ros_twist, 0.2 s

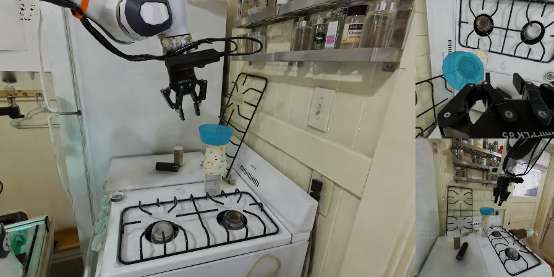R 519 86 338, 23 0 -97, -97 3 -23, 45. Camera 252 -535 496, 45 83 -33, 89 -46 5

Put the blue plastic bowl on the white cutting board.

twist: {linear: {x: 0.017, y: 0.015, z: 0.003}, angular: {x: -0.01, y: 0.00, z: 0.06}}
gripper: {position: 0.045}
